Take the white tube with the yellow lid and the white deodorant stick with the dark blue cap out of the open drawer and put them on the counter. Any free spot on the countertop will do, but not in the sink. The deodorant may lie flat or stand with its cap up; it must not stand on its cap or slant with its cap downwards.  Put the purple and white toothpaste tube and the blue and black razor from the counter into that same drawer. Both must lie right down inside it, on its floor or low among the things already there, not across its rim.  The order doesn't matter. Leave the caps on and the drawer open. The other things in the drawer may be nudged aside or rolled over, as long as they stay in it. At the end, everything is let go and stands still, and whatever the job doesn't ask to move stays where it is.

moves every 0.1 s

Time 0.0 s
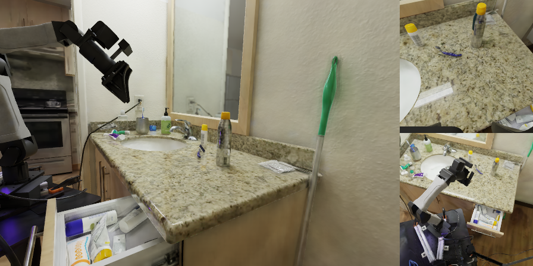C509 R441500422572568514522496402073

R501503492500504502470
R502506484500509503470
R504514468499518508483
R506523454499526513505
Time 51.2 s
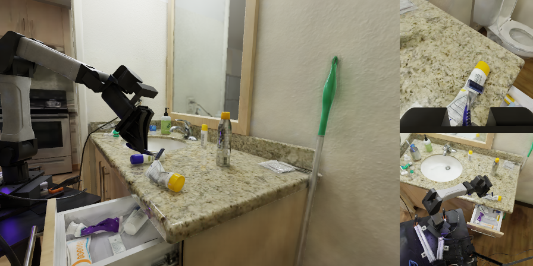C509 R462536386567567470467490406011

R478498435507538495490
R479500435507537494490
R481505437507535493490
R483511438507534494490
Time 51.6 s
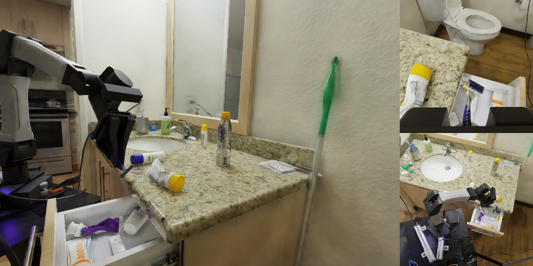C509 R452539364550568446433490426011

R490526453507527494490
R496536466506520494490
R504531484505511492490
R513520493504505489490
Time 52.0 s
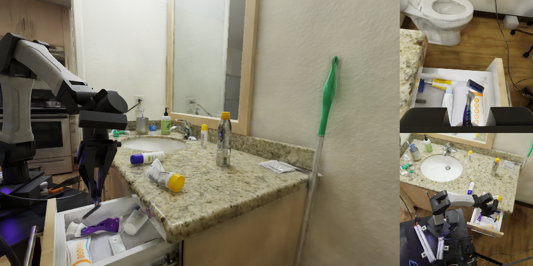C509 R444555354532572439420486442011

R520501496503502486490
R523488495502501484490
R523483496502500485490
R520485497502500487490
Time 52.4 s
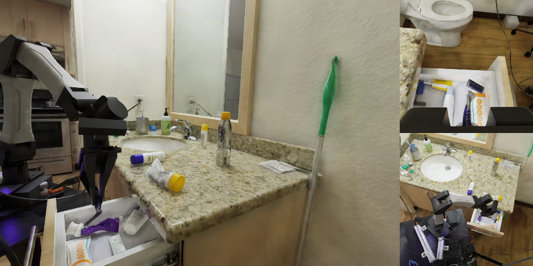C509 R445557353534571438419488443011

R517486498503500488490
R516487498503500489490
R514488499503499491490
R512490501503499493490
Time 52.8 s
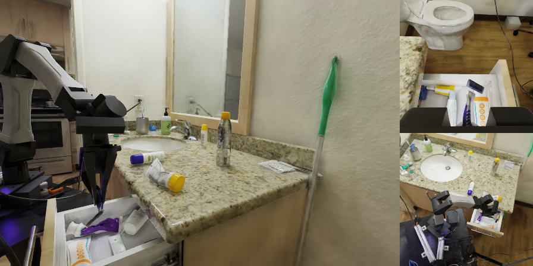C509 R447556352536570438418493444011

R509490502502498495490
R507491502501499496490
R506490500500499497490
R504491499
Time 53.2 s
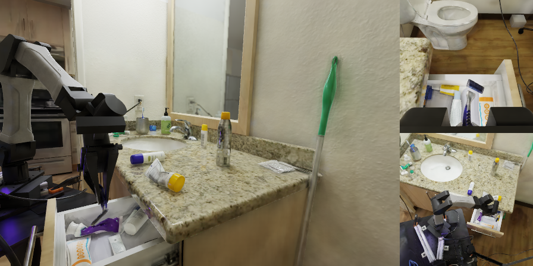C509 R449555353539570440418497443011

R503492499
R500496499
hold
R498502499
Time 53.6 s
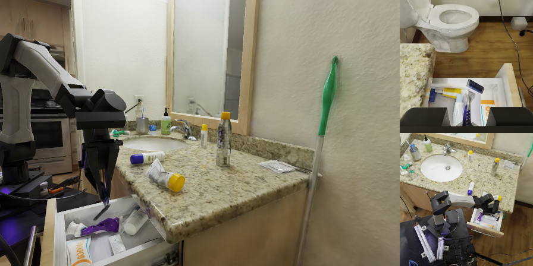C509 R450553352541569440418498442011

R498502500
R498502500
R498502500
R498502499
R498502500
R498502500
R498502500
R498502500
R499514500
R499526499
R499543499
R497558500
R497562500
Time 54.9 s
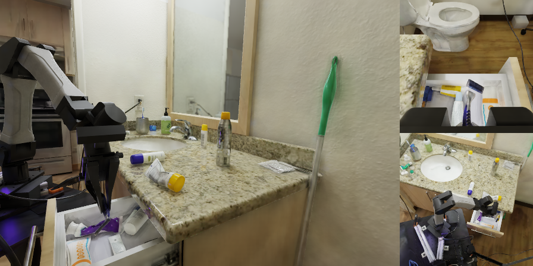C509 R449563353540569440418498442011

R499556499
R503539498
R505528497499500497490
R504520497499500497490
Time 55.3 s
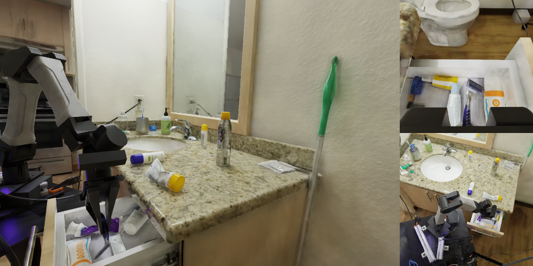C509 R449575353540569440418497442011

R502519498
R499517500
R497516501
R495514502500500502516
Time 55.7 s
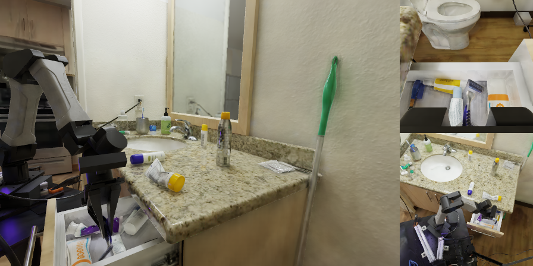C509 R451576352542568439418499443011

R495513502501500502516
R494514502501500503515
R493515502501500503500
R493514503501500503500
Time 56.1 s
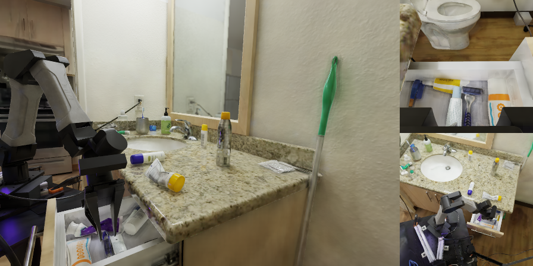C509 R450578352541568439418499443027

R494510502
R498503501
R502498499
R502498499
R502498499
R502498499
R501498500
R501498500
R501498500
R501498500
R501498500
R501498500
R501488500
R501478500
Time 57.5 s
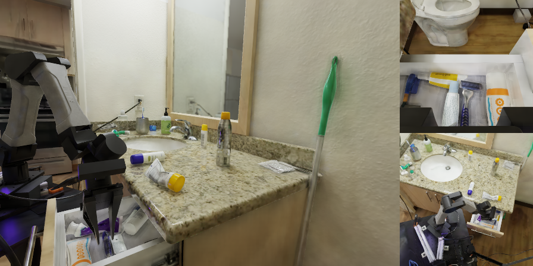C509 R448580353540569440418497443027

R500460500
R501443500500500500500
R499430504503500501500
R494428508507500505500
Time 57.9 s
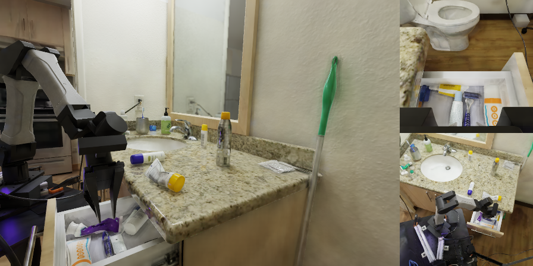C509 R451562352541568439418499443027

R485431515512500510500
R477437521516499514500
R471450524517499515500
R468460525517499516500
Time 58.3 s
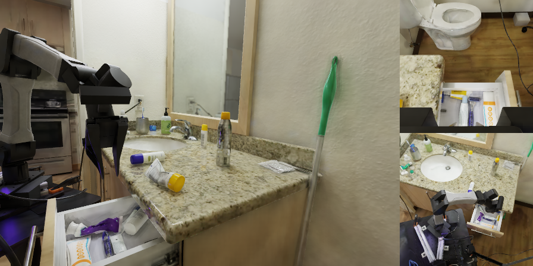C509 R452539353539574445418500442027

R468475523515500514500
R472483520513500512500
R478495515510500509500
R483501511508500507500
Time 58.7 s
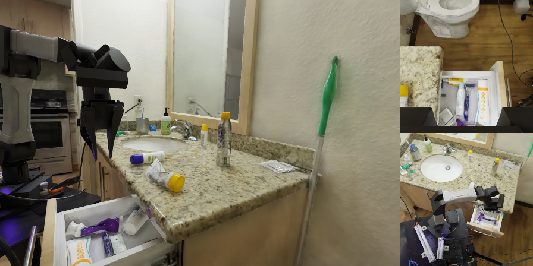C509 R447532357532581452419498442027

R489503508506500504500
R493502507504500503500
R497500505503500501500
R498499505503500500500
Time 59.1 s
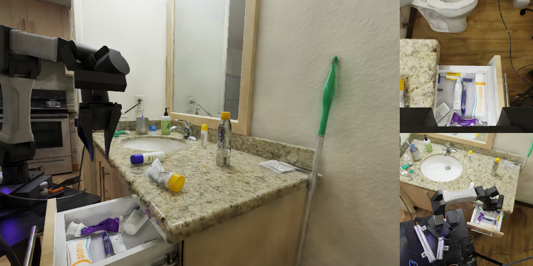C509 R445533358529584454419496442027

R499499504
R500498503
R500498501
R501498500
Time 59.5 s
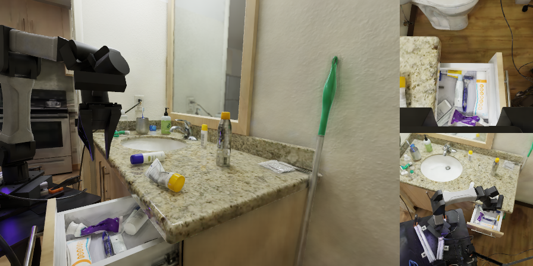C509 R445533359529585456419498442027

R501498499
hold
hold
hold
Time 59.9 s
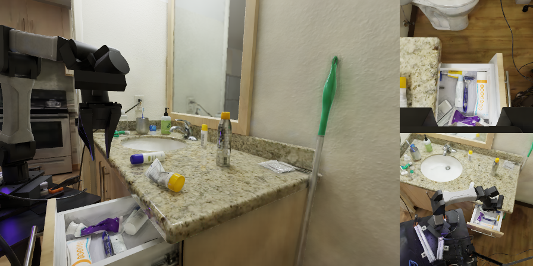C509 R445533359530584456419498442027

hold
hold
hold
hold
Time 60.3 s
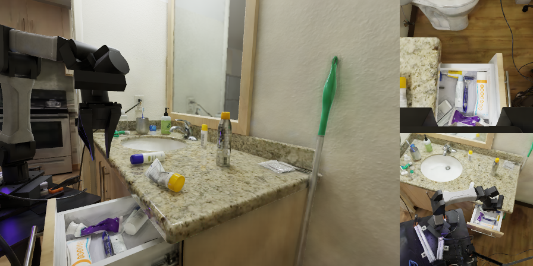C509 R445533359530584455419498442027

hold
hold
hold
hold
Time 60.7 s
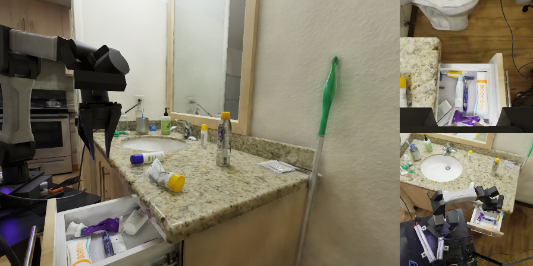C509 R445533359530584455419498442027

done
